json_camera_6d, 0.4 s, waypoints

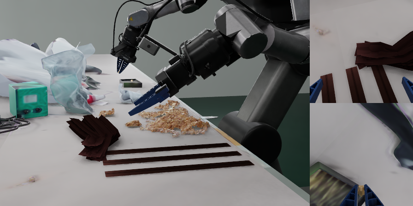R -174 -161 1838, -35 84 42, -80 -50 34, 8. L -40 8 838, -81 57 16, 5 -20 98, 101. Camera 311, 0 -98 -21
{"right": {"position": [-0.174, -0.161, 1.838], "rotation": [-0.493, 0.220, -0.842, -0.797, -0.503, 0.335], "gripper": 0.008}, "left": {"position": [-0.040, 0.008, 0.838], "rotation": [-0.587, -0.799, -0.129, 0.052, -0.197, 0.979], "gripper": 0.101}}

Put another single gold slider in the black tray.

{"right": {"position": [-0.150, -0.150, 1.879], "rotation": [-0.543, 0.258, -0.799, -0.780, -0.508, 0.366], "gripper": 0.001}, "left": {"position": [-0.040, 0.008, 0.838], "rotation": [-0.587, -0.799, -0.129, 0.052, -0.197, 0.979], "gripper": 0.101}}
